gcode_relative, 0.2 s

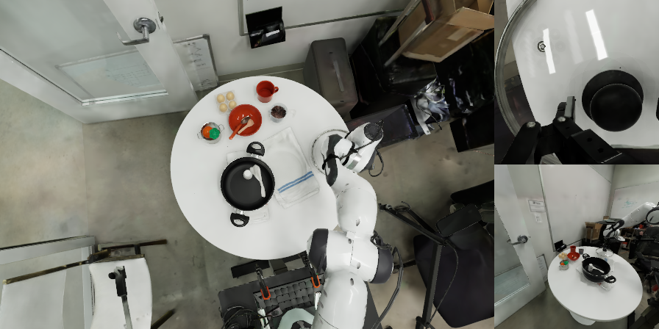R 619 -418 53, 0 0 -100, 38 92 0, 75. Camera 470 65 1287, 17 -4 -99, -27 -96 -1

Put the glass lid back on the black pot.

G91 G1 X0.0 Y-0.4 Z0.0 A0.0 B0.0 C0.0 S74.5
